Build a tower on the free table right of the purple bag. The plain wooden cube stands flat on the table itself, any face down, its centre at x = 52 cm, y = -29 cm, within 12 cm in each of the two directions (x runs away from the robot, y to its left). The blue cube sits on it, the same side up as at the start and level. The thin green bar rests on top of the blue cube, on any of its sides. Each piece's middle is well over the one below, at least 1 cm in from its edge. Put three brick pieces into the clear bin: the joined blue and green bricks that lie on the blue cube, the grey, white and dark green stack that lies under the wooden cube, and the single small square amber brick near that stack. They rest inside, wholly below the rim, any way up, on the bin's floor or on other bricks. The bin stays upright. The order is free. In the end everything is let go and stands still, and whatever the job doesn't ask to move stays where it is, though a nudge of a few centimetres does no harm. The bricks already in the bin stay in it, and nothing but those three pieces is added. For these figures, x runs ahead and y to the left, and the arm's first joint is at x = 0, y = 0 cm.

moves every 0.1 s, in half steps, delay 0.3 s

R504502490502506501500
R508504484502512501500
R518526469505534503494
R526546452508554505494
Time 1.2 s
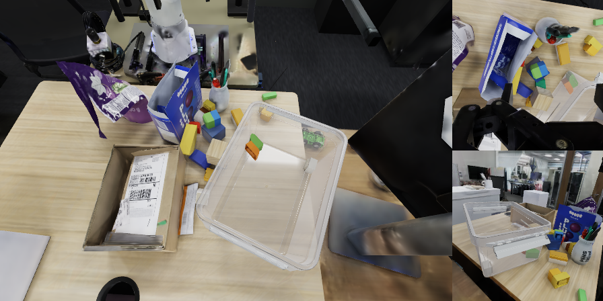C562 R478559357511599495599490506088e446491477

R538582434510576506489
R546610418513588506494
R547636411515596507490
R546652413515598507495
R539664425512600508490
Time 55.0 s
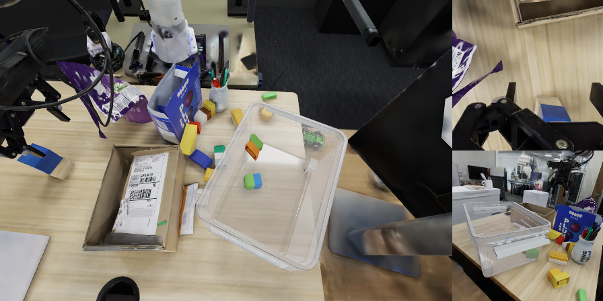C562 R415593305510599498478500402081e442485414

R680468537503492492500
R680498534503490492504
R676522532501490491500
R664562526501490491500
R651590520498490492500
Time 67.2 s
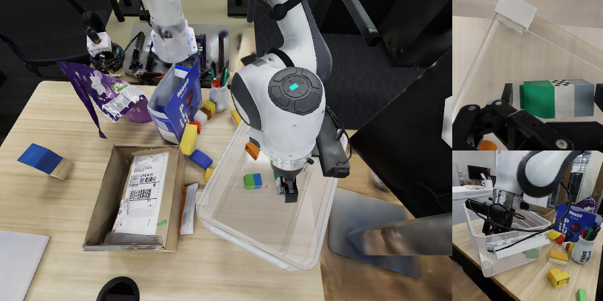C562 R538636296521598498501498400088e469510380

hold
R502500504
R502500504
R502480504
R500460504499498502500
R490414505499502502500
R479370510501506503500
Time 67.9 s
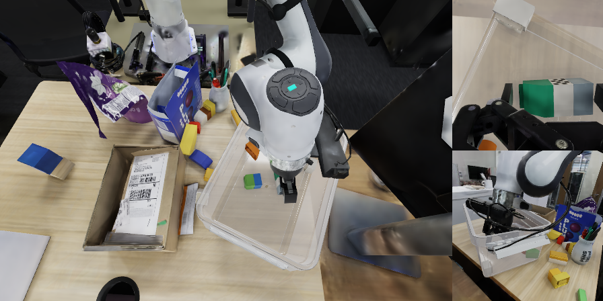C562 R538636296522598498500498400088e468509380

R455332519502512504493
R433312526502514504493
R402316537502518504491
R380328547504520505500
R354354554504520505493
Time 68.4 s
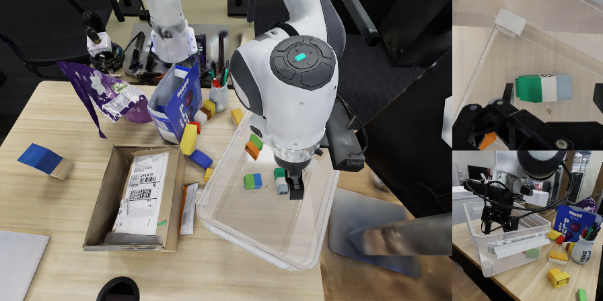C562 R537621294523597497498497400083e466503386

R339374558504518505500
R322404559502518504492
R313424558502518504500
R320484551503522502490
R332534544503526502494
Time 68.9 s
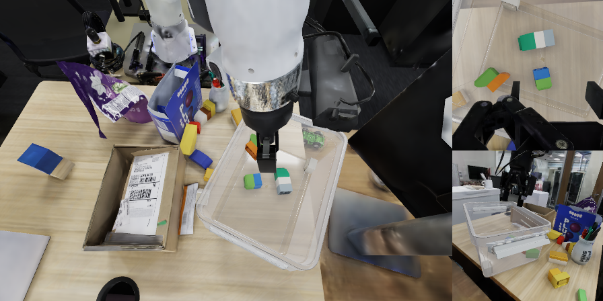C562 R517592297523597495486498401073e459489404

R381600531503526499490
R425644514501524498495
R471662501500518500494
R498662492500514500500
R517646485500508500500
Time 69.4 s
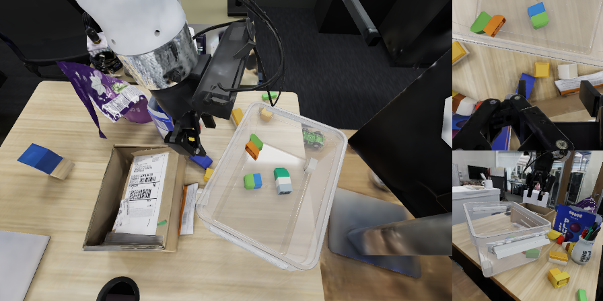C562 R487594302522597494471500404059e454485414

R528630482
R530600483
R527574484
R520540484
R515514484
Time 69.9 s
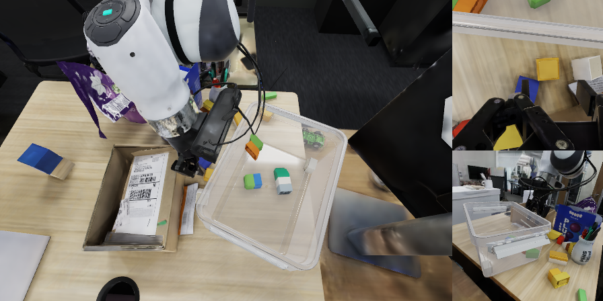C562 R485622302521597493465501406055e454490401

R511498483
R510492485
R509492487
R507494493
R503498495
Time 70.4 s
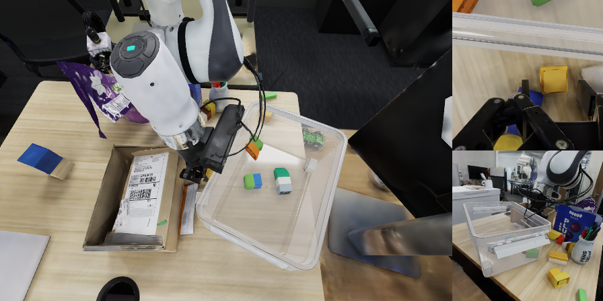C562 R487630302521597493465501406055e454494395

hold
R497502501
R497502501
R497502501
hold
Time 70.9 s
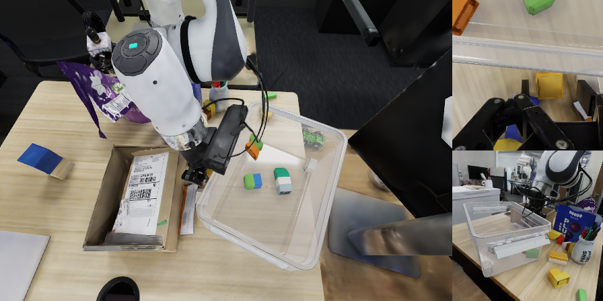C562 R489629300521597492464500407055e455494395

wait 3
R502506501
R503514502
R503520502
R504526500500502500500
R505526496
R506528494
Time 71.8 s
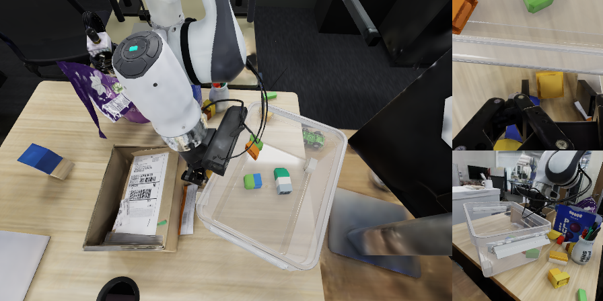C562 R488630300521597492464500407055e455494394

R506526494
R506524494
R504516493
R502510494
R500504493
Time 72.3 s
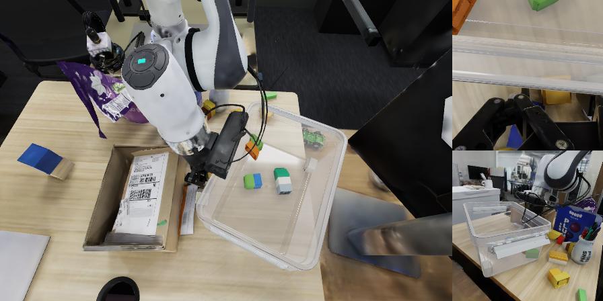C562 R489635301521598493464501407055e455496392

R499500494
R500500496
R500500496
hold
hold
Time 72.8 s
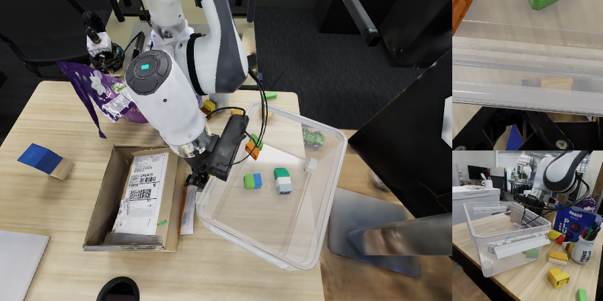C562 R490636301521598493464501407055e456497390

hold
hold
hold
hold
R499500502500500500460
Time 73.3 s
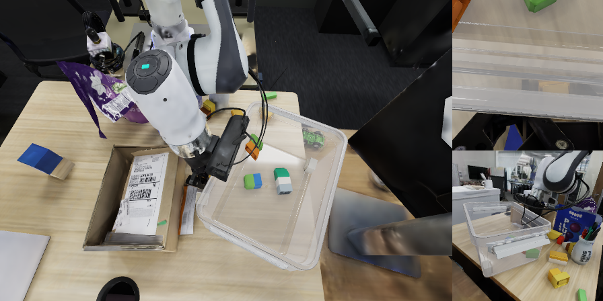C562 R490636300521597492463500407055e456497390

R499500502500500500460
R499500502500500500460
R499500502500500500460
R499500502500500500466
R499500502500500500468
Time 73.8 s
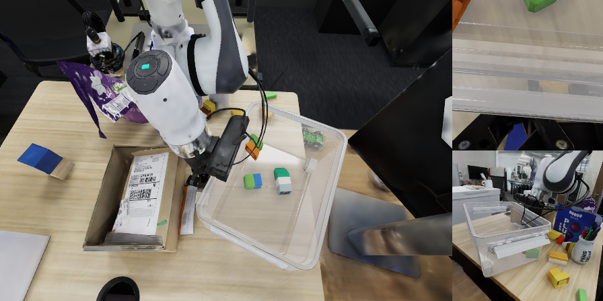C562 R490636300521597492463500407039e456497390

R499500502500500500468
R499500502500500500468
R500500504
R499500502
R501500503
R501498503
R495480504
R491462506
R482418503502496501490
R472378499502494501490
R463338495503490502490
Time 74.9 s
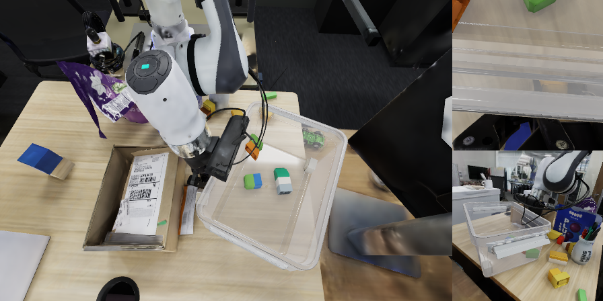C562 R490636300521597492463500407032e456496391

R458312492502488504490
R459302486502484504490
R461302482501482506490
R492320469503478507490
R521338456504476509490
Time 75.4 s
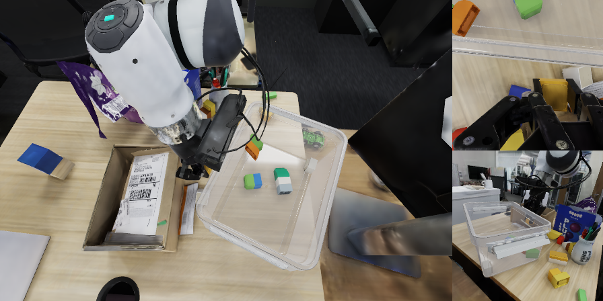C562 R486616298522597492465500406032e454490401

R571408445505476508490
R611474438505478508490
R634546436505480508490
R641592436506484509490
R630622434506486506490
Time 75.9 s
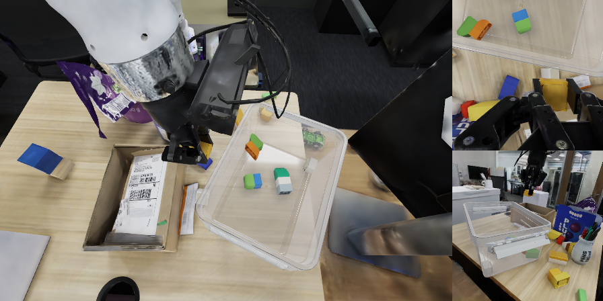C562 R490585292521597493476498403032e454487409

R618632431503488507490
R599644435501488506490
R584650440501490506490
R561646449500490504490
R542640456500492504490
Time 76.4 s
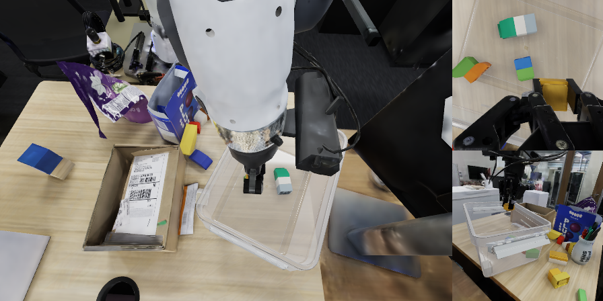C562 R516602286520598498488501401032e461497393

R522612462498494503490
R509586468498496503490
R501556469497496505490
R496536473497496505490
R495518475497496505490
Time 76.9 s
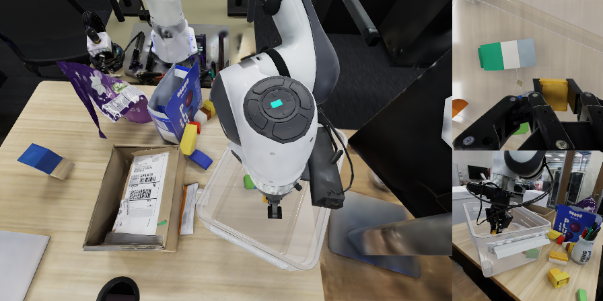C562 R527628283519598501493502400032e468510379

R495508478497498505490
R494502480497498505490
R494500480497498505490
R493500481
R493502481
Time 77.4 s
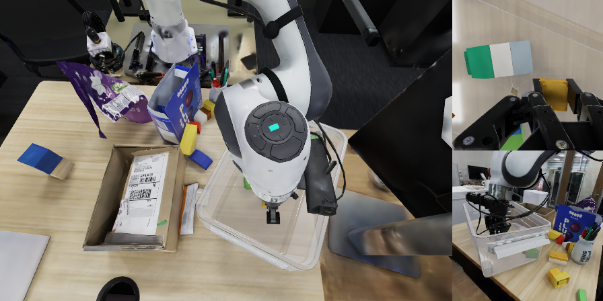C562 R528635282519598501493502400032e469515376

R494502484
R496504491
R498502496
hold
hold
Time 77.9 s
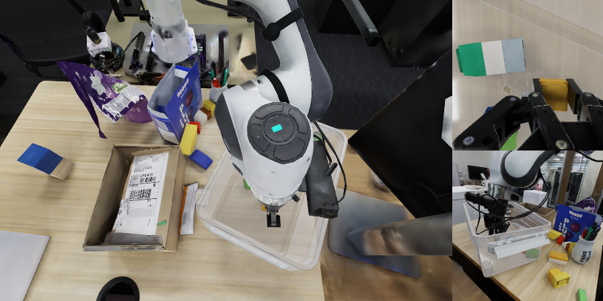C562 R527635280517598499494500400032e469515375

R500498504
R500498504
R498498503
hold
hold
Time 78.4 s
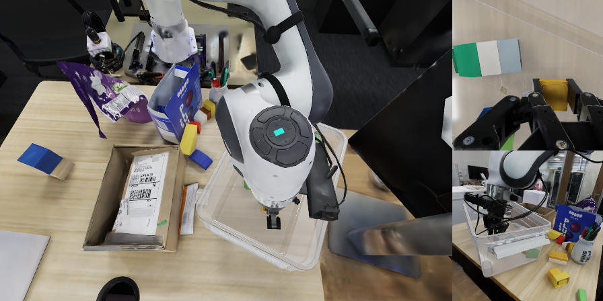C562 R527635279517599499494500400032e469516375

hold
R499498502500498500521
R499498502500498500521
R499498502498498499521
R499498502498500499514
R499498502498500499505
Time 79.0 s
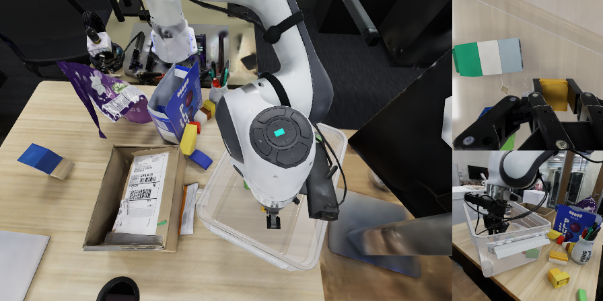C562 R527635279517599500493501400035e469516375

hold
hold
hold
hold
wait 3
R500480504
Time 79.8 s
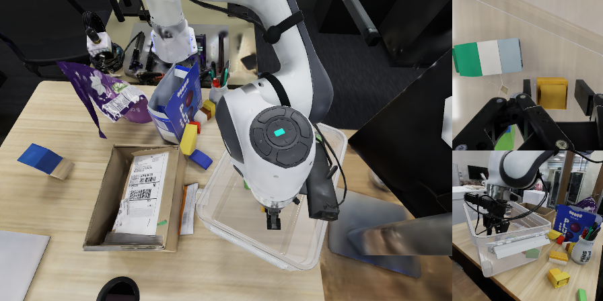C562 R527635279517599499493500400052e469516375

R500460504
R501416510502496501500
R500382519502494504500
R502352549504490505500
R505336574503488507500
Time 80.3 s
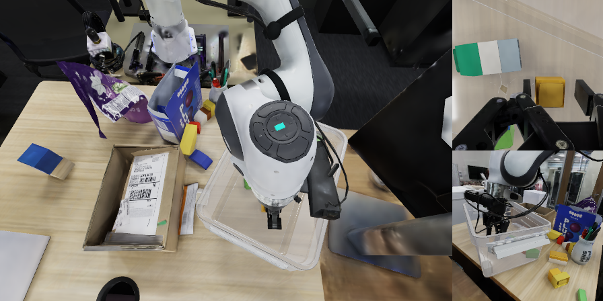C562 R527632278517599498494499400052e469514376

R509348612503486507500
R511366642504486509500
R513398670504486509500
R512420686504486509500
R511446695502488508500
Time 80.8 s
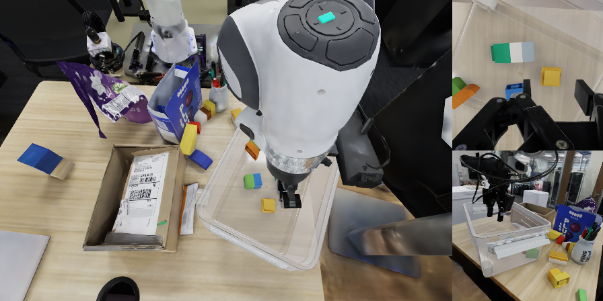C562 R528606286515599498499498400052e467502388

R510460699502490508500
R512478700503492507500
R513488698501492506500
R515512692500492504495
R517530684498492503495
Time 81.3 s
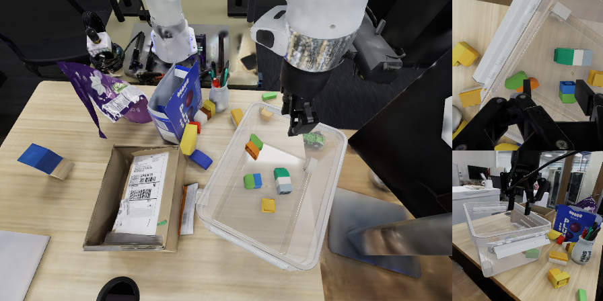C562 R532593317509600500510499401052e464487411

R516562667498492503495
R516586653498490503500
R516614624498490503500
R517634603499492502500
R517634573501492503500
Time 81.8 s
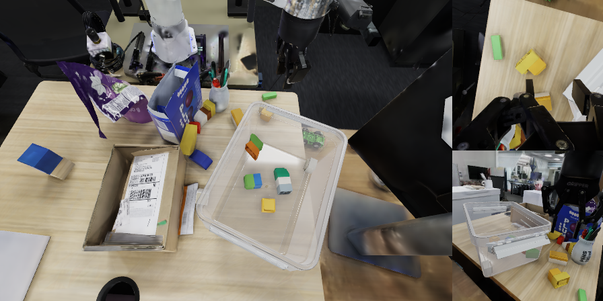C562 R535599352503600501518500402046e460482430

R519630548501494503500
R525602523
R531580508503498499500
R534548498
R535524494
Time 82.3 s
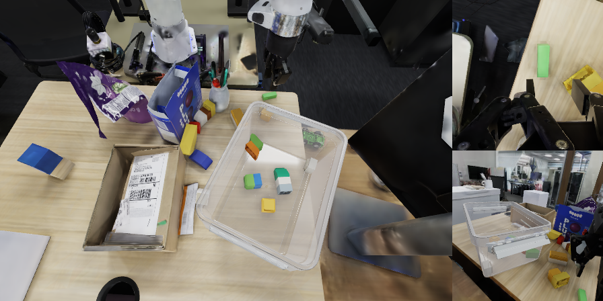C562 R533622371499600499525500403046e463483430

R533506490
R532498487
R533496486
R529498488
R523502493
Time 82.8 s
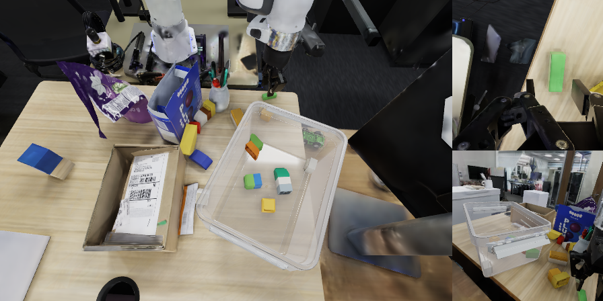C562 R533631373499600501526501403046e466485422

R514504500
R506504502
hold
R496498502
R496496502
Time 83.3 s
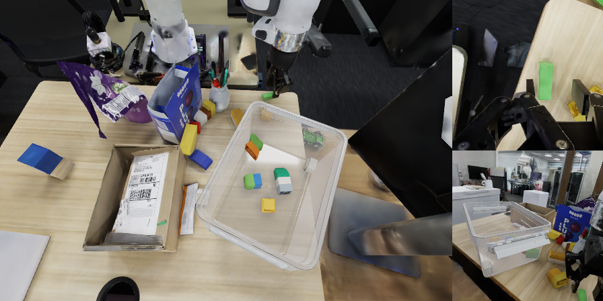C562 R537631371500600500525500403046e467485420

R496496502
R494496501
R494496501
R494496501
R494496501
R494496501
R496496500
R497496501
R497496501
hold
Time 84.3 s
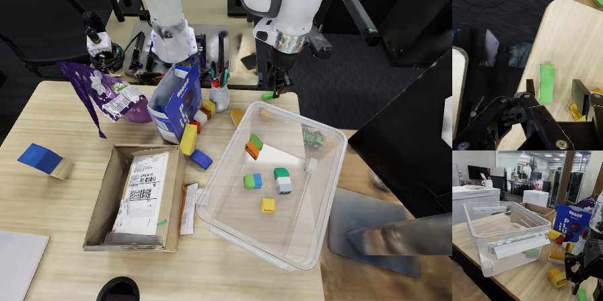C562 R537631371500600501525501403046e468486420

hold
hold
hold
R498502503
R494518506
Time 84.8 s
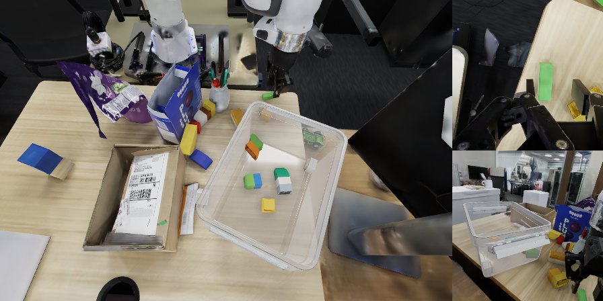C562 R537630371500600501525501403046e468485420

R493532507
R493540507
R498546503
R504538500
R508530495
R510522492
R510516492
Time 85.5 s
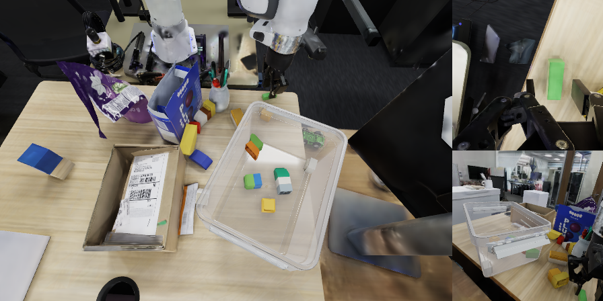C562 R534634373498600500526501403046e468486419

R510514492
R512514493
R509514494
R508510495
R507506497
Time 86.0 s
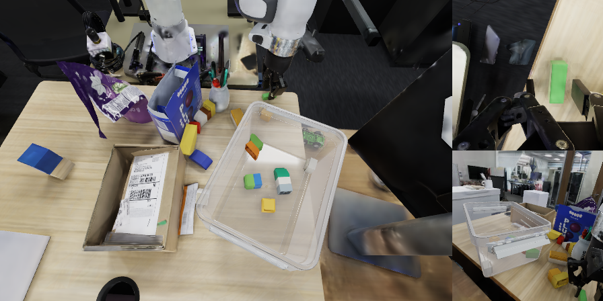C562 R534635373499600500525501403046e469486418

R506500499
R505496496
R505496496
R502496497
hold
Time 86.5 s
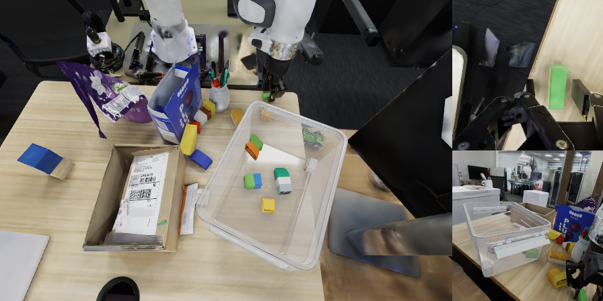C562 R535637372500600501525501403046e470487416

hold
hold
hold
hold
hold
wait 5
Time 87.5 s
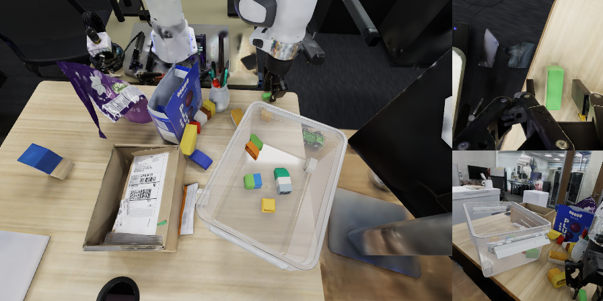C562 R536637372500600500525500403046e470487416

hold
R500498500498500499460
R500500500498500499460
R500500500498500499460
R500500500498500499467
R500500500498500499476
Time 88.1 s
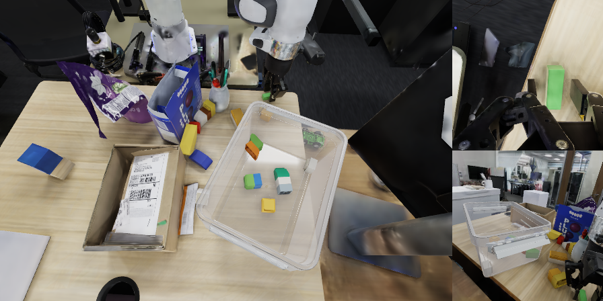C562 R535637372500600501525501403038e470487416

R500500500498500499484
R500500500498500499484
R500500500500500500484
hold
hold
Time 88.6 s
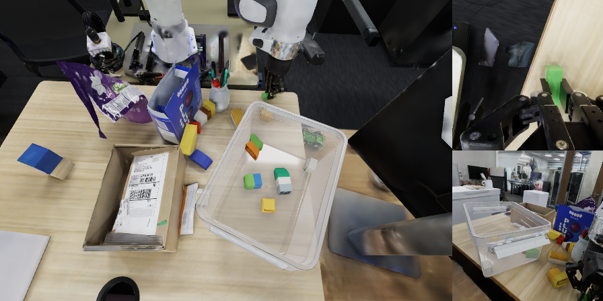C562 R535637372500600500525500403016e470487416

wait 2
R499480502
R499460502
R493414500500502500490
R486372500500504500490
R471334498500506500490
R457310496500508500490
R433308490500510500490
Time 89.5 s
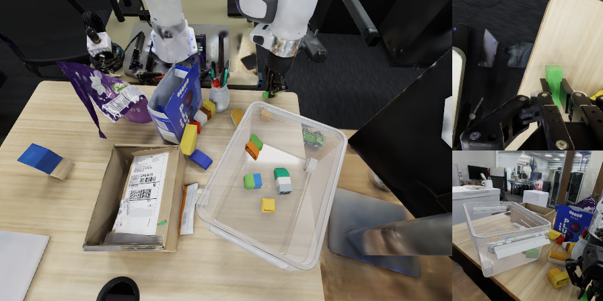C562 R536633371500600500523500403016e467486420

R414316483500512500490
R386342470503514499490
R369366464504516498490
R352400453506514499490
R343426449506514499490
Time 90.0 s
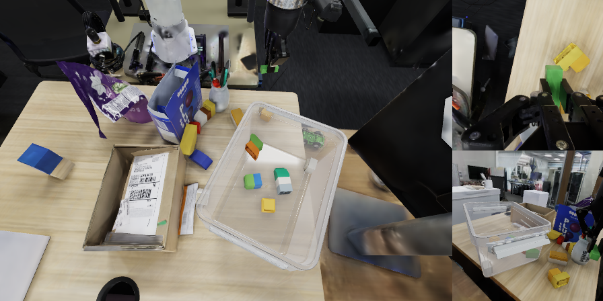C562 R527601367500600498516498401016e454481444

R336458445506512499490
R328480442504512500490
R324496442504510500490
R324504442504508500490
R325506440503508502490
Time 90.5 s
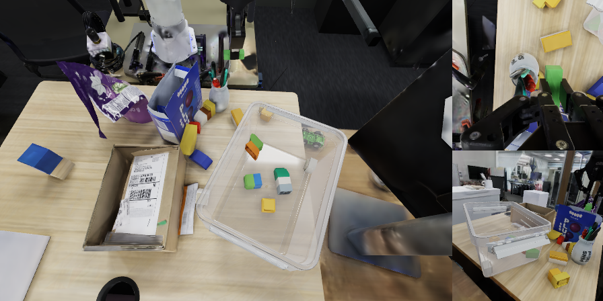C562 R500584355501600498503498400016e446483458

R327506439503508502490
R331508434503508502490
R333508427503508499490
R333506417503508499490
R330506413504508500490
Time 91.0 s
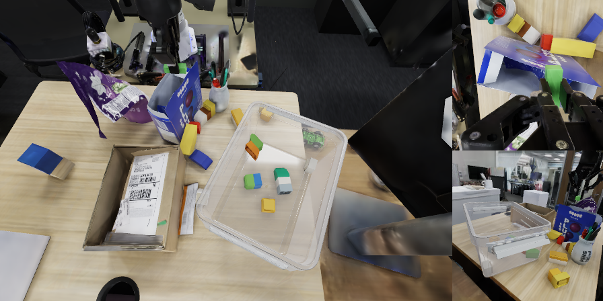C562 R467584343500600499494499400016e446483457

R328508409503510502490
R328508409503510502490
R327512406503508502490
R326514408505508503490
R325524407506510502490
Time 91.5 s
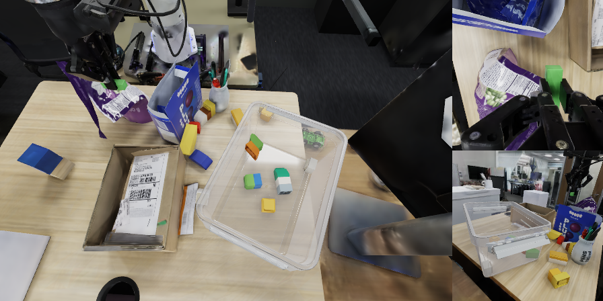C562 R436584331501600498485498401016e446482446

R326532405504512500490
R333554405506512499490
R342574406504512498490
R375604420504510498490
R407624433502508497490
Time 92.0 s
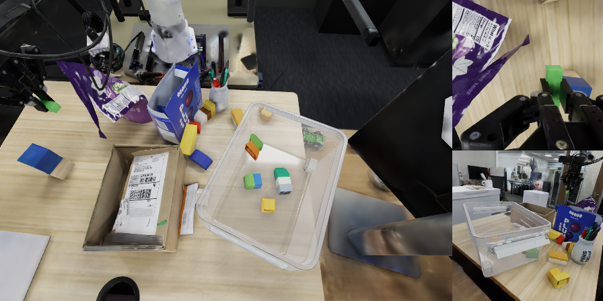C562 R404586318499600498475498403016e443482427

R448620452
R474604467
R491574477
R496550483499496494490
R499526487499496494490
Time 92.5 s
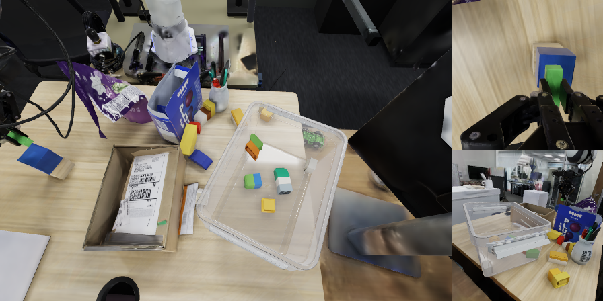C562 R384603309498600500468499405016e438489405

R500514488499496494490
R500508488499496494490
R502506489497496493490
R502508489499496494490
R501508491499496494490
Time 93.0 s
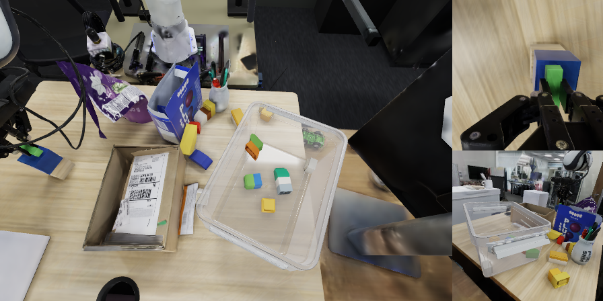C562 R383610308497600501468500405016e437491400

R500508493
R499508494
R499504497
hold
hold
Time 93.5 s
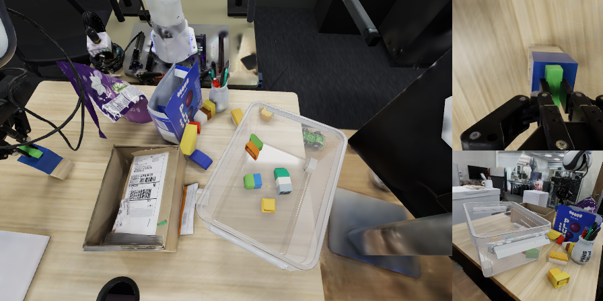C562 R383611306499600500469500405016e437492399

R503498502
R503498502
R502498504
R502498504
R502498504
R502498504
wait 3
R502498501500502500530
R502498501500502500530
R502498501500502500529
